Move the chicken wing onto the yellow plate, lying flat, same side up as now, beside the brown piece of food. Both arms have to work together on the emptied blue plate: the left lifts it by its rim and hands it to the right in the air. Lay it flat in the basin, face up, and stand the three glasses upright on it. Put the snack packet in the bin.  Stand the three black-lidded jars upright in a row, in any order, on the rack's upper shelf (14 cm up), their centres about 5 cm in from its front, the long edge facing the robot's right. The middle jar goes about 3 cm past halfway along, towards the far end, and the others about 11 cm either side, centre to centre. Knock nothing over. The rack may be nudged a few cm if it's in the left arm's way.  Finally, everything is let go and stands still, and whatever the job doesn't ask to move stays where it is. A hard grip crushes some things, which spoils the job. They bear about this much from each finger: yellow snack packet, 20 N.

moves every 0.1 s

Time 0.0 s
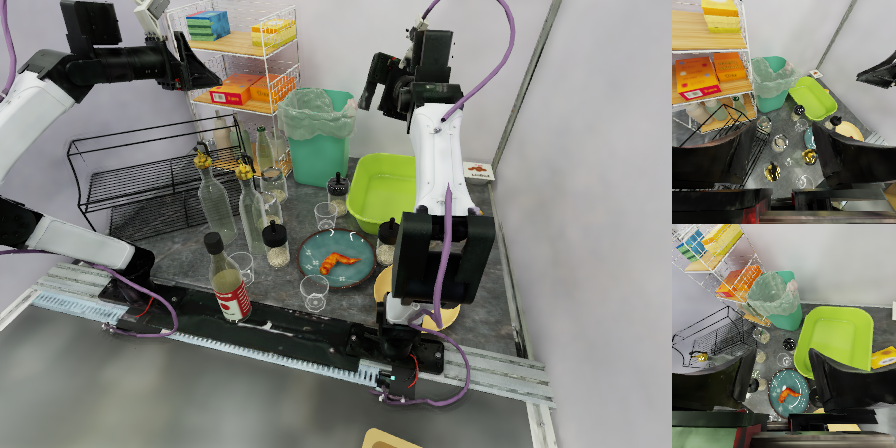C543 R526576425476525594593533515084 L435565432570514570572481433084

R495510496498494495482
R490521491496488491482
R485530487495482486487
R481536484495477483500
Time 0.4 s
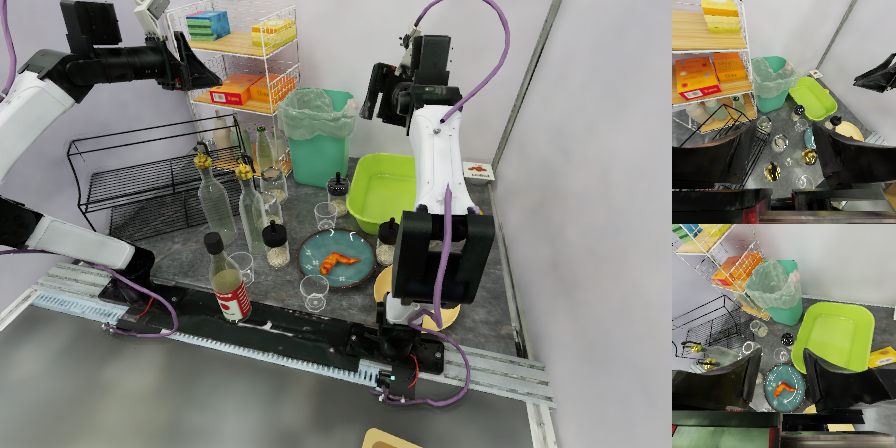C543 R525580424472529592594529519067 L435565432570514570572481433084

R478536482496473480500
R477535481498470478500
R476536480499468477500
R476539481498467477500
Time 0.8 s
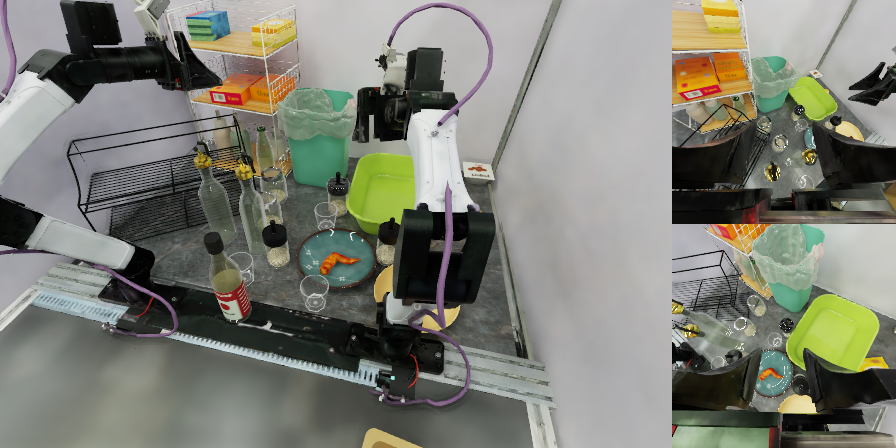C543 R520591419458541581590510542067 L435565432570514570572481433084

R478541481498467477500
R479541481498467478500
R481541479498467478500
R481540477498467479500
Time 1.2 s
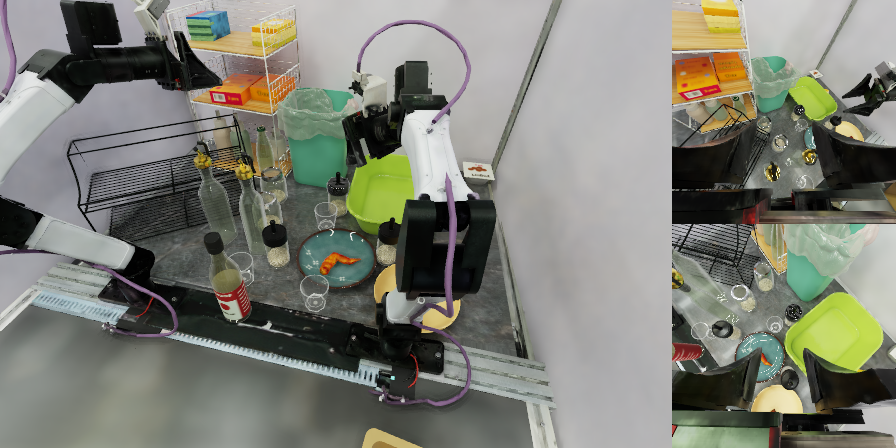C543 R515602415447554566575493565067 L435565432570514570572481433084

R482540477497467480500
R483540476497467480500
R485541477496467480500
R487541477496468480500
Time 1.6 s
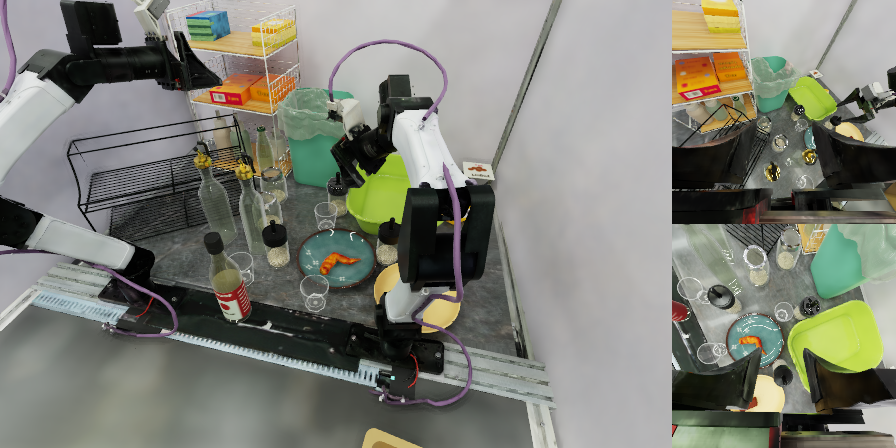C543 R510612410443566548551483584067 L435565432570514570572481433084

R491540477496468479500
R494541478496469478500
R495540478496469478500
R495539478495469479500
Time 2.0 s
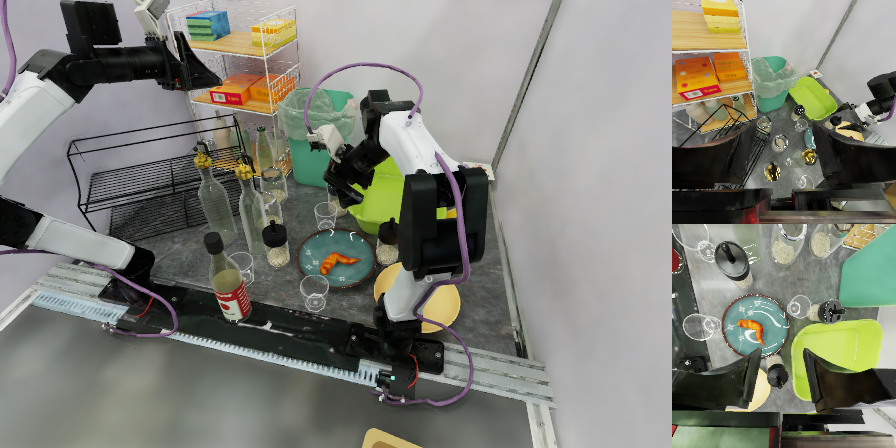C543 R507623405446579530520478595067 L435565432570514570572481433084

R496538478495469479500
R497537478495469480500
R498536478495468480500
R499536478495468480500
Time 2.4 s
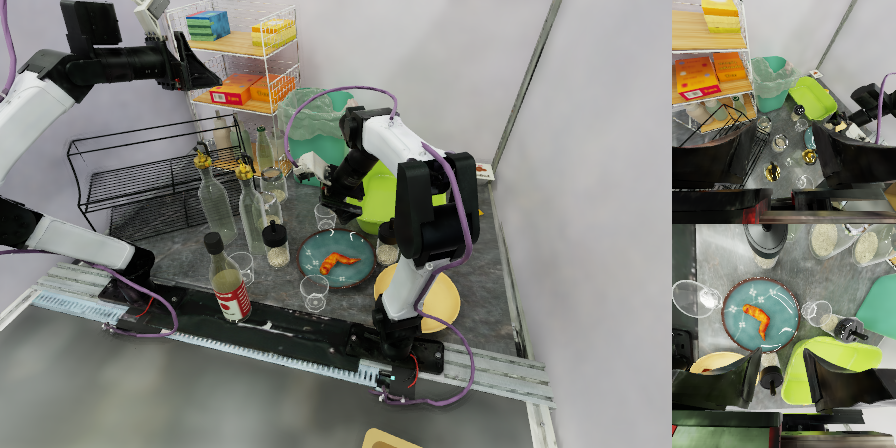C543 R504632401455589513488480597067 L435565432570514570572481433084

R500535479495468480500
R501535478495468480500
R502533479495469481500
R502532479494470481500
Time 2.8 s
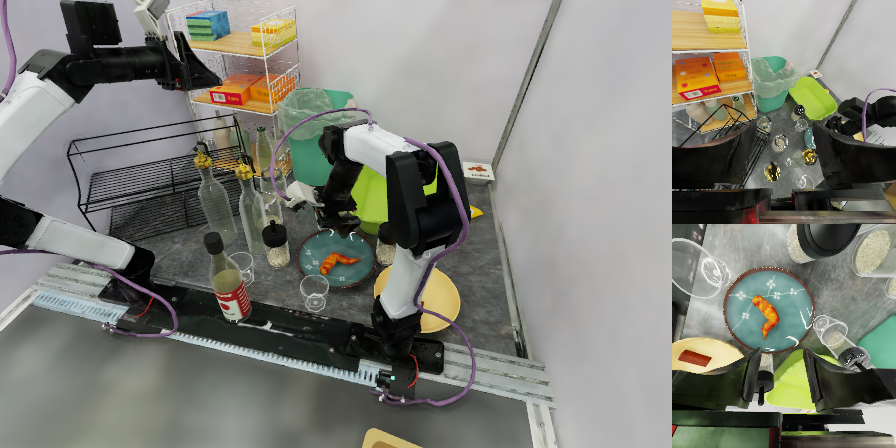C543 R502642397470595500457486589067 L435565432570514570572481433084

R503529481494472483500
R503527482493475484500
R504523484493479487500
R504520486493482488500
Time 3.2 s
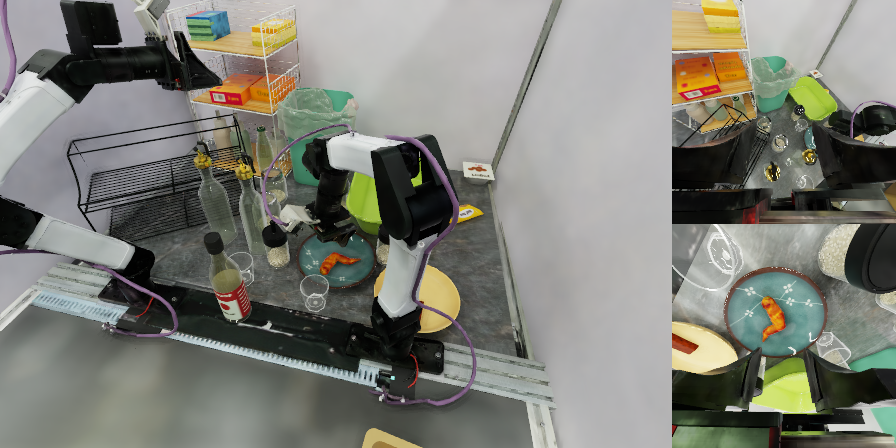C543 R500649395483598493437495577067 L435565432570514570572481433084

R502516490495488493500
R499512494496493497500
R500508494497497499500
R500505494497498499500
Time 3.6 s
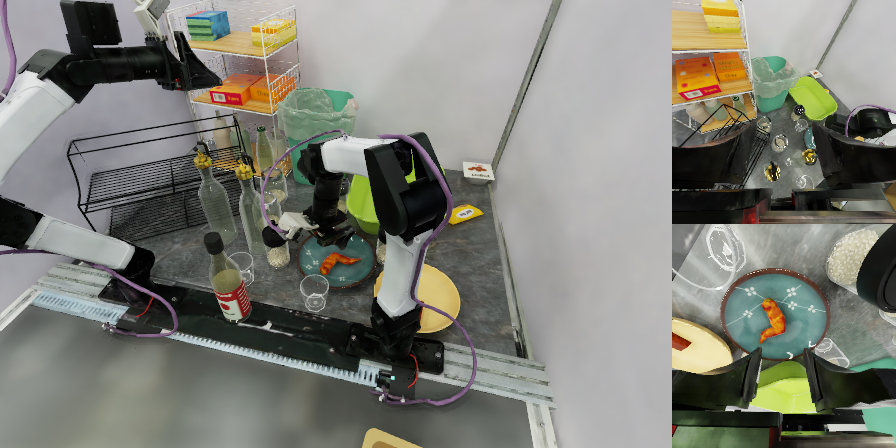C543 R499652395486599492432497573067 L435565432570514570572481433084

R502505492496498499500
R502504491496498498500
R503505491496498498500
R503505490495498498500
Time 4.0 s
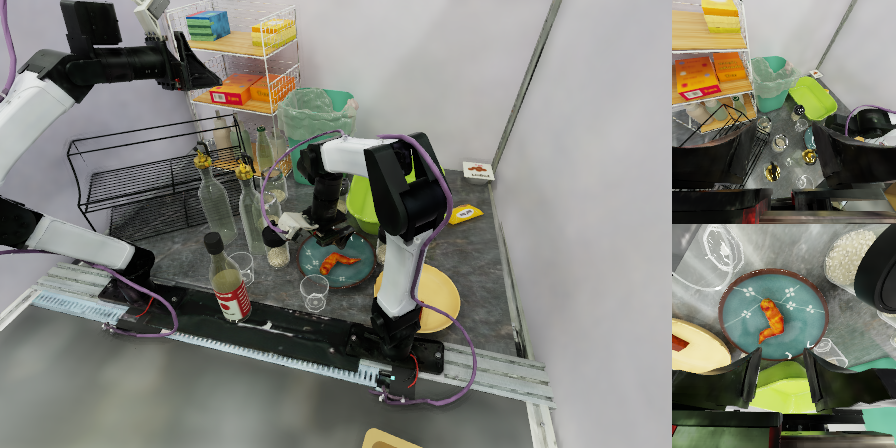C543 R499652395486599492432497573067 L435565432570514570572481433084

R503504491496498498500
R503502492496499498500
R502501493497499499500
R502500495
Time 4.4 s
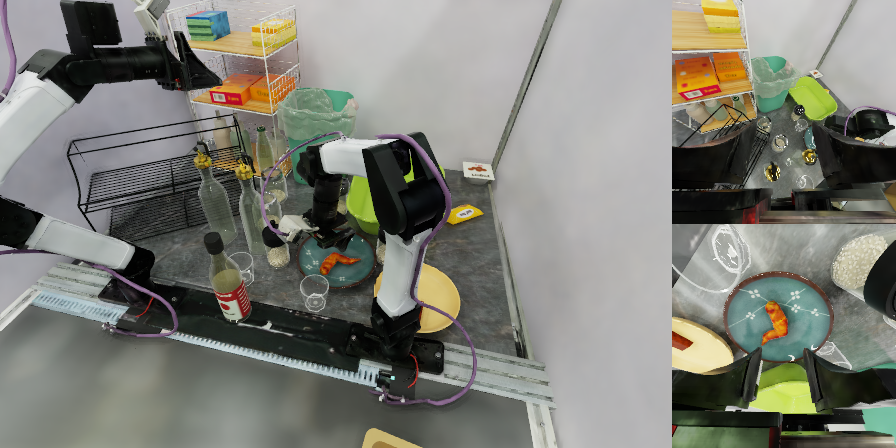C543 R500653394488599489431499572067 L435565432570514570572481433084

R501500497
hold
hold
hold
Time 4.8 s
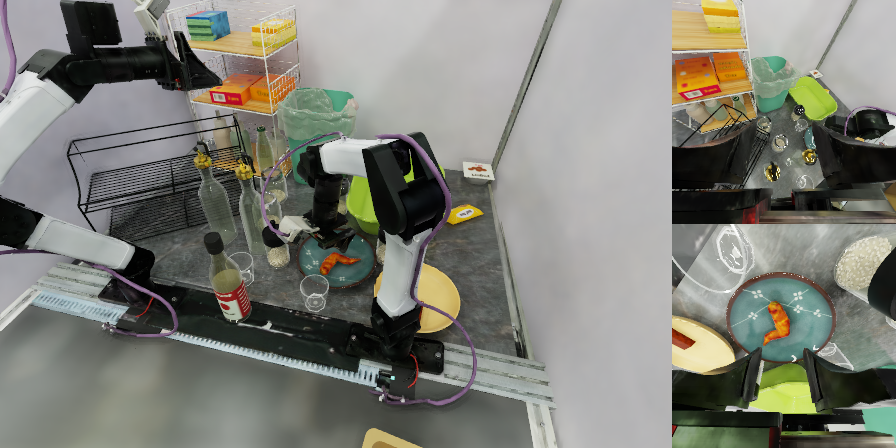C543 R500653393489599488431501572067 L435565432570514570572481433084

hold
R501509502502504502500
R503518503504507503500
R502528502504507503500
R498530505506506504500
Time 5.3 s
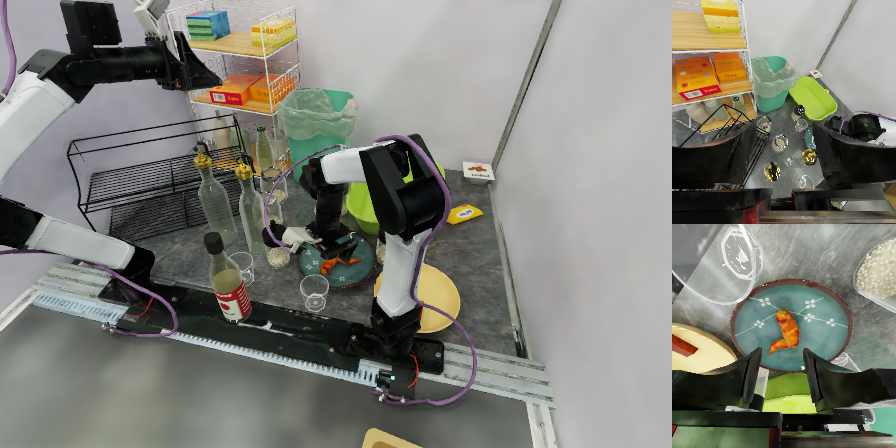C543 R502661389490598485431504573067 L435565432570514570572481433084

R495527509506505504500
R494527509505505504500
R495522507503504503500
R497520502501503501500
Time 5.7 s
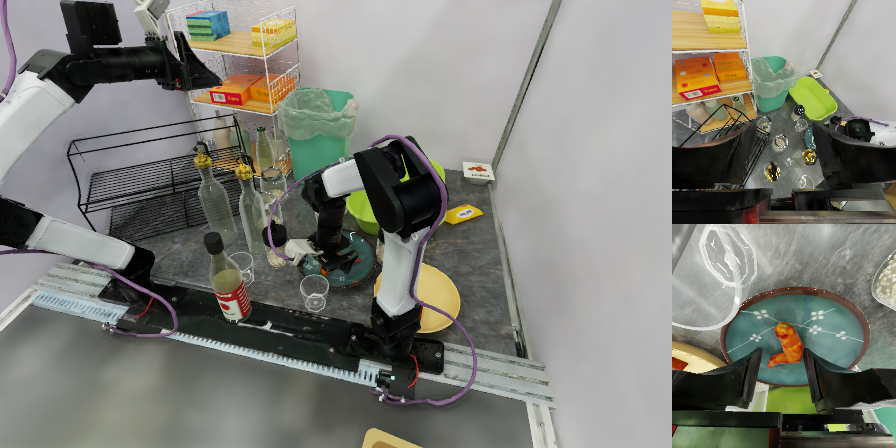C543 R503669389489599487432503574067 L435565432570514570572481433084

R497511503501503501500
R497507503501503501500
R498507503501503501500
R498507503501503501500
R498507503501503501500
R498507503501503501500
R497507503501503501495
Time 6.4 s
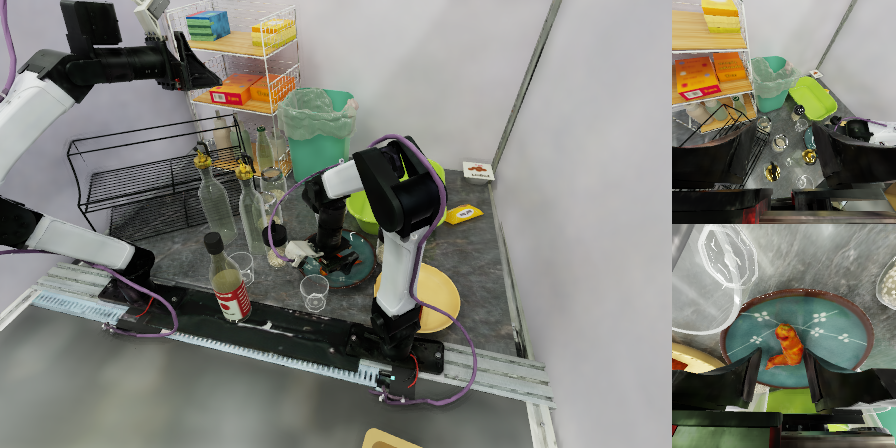C543 R503669389489599487432503574066 L435565432570514570572481433084

R497507503501503501495
R498507503501503501490
R499506503500503501490
R499506502500503500490
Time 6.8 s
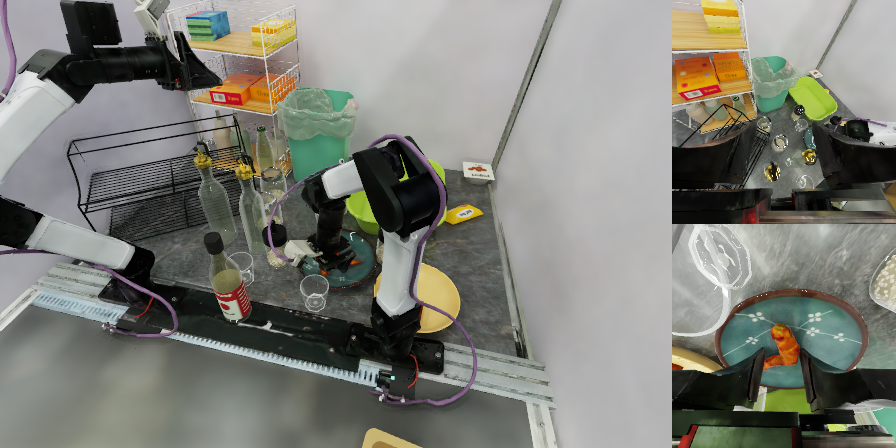C543 R502669390488599488432500574054 L435565432570514570572481433084

R500506500500503500490
R501506499499503499490
R502506498499503499490
R502506497498503499490
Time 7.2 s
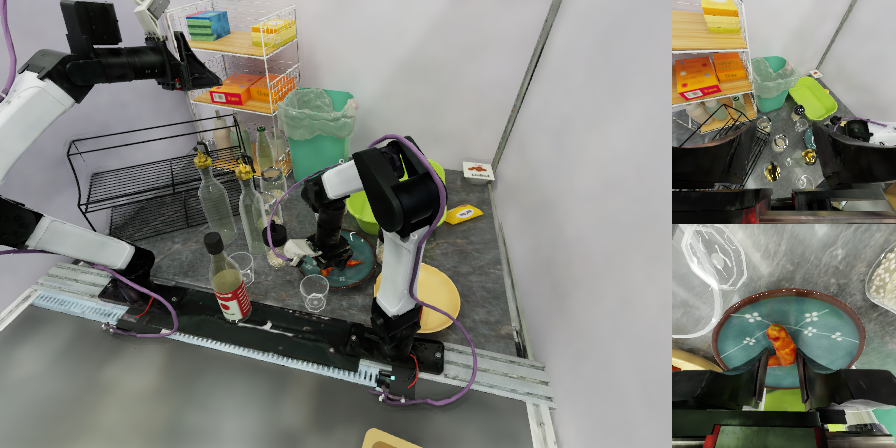C543 R501669390487599489433499574042 L435565432570514570572481433084

R502505497498502499490
R502506497498502499490
R502506497498502499490
R502505497498502499495
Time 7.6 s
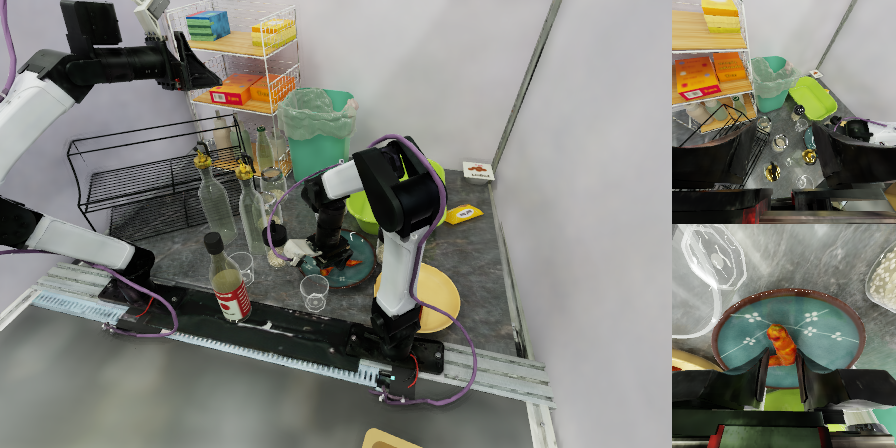C543 R501669390487599489433499575041 L435565432570514570572481433084

R502505497498502499495
R503492496498501498495
R504478495497501498505
R504467494497501498500
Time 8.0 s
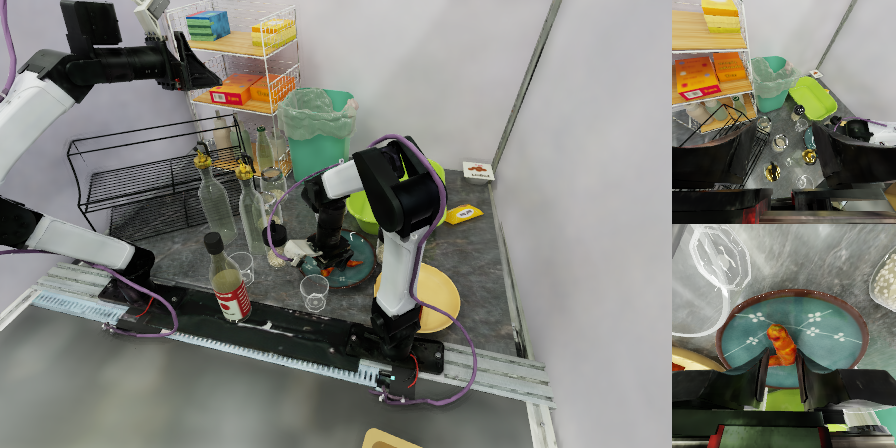C543 R502669389489598486433503574041 L435565432570514570572481433084

R503457497
R499452503
R498452504503501502500
R497461505504501502500
